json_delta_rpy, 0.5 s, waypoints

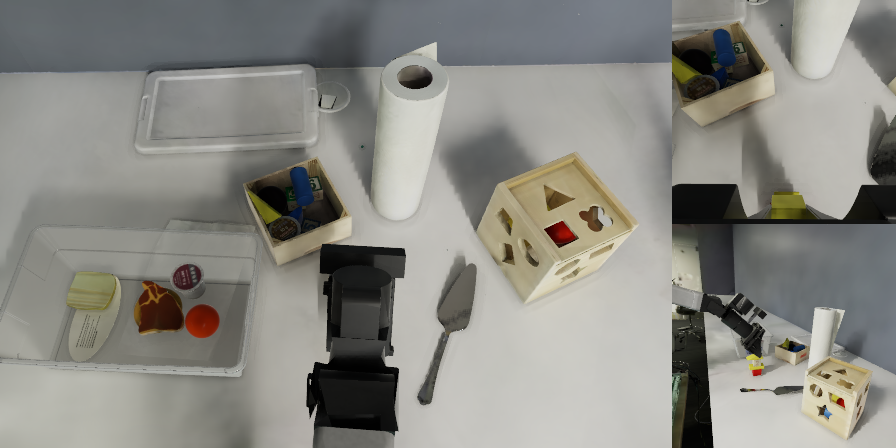R 397 -38 90, 74 -7 -67, -9 -100 0, 26. Camera 142 -8 780, 51 0 -86, -2 -100 -1

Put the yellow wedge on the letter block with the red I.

{"arm": {"position": {"x": 3.1, "y": 0.3, "z": 1.8}, "rotation": {"roll": 0.1, "pitch": -0.4, "yaw": 0.2}, "grip": 0.28}}
